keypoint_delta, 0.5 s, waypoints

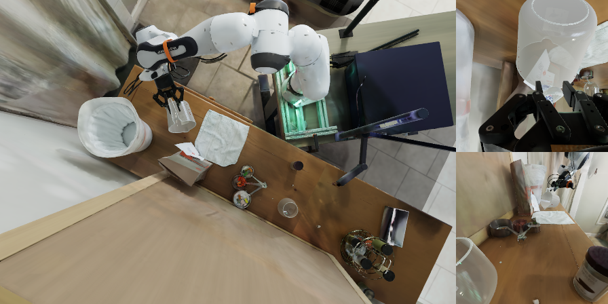R -237 1216 235, 23 57 -79, 96 1 29, 35. Camera 1368, 0 100 4, 100 0 0

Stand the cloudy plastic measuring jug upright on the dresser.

R524459461478577586470575581
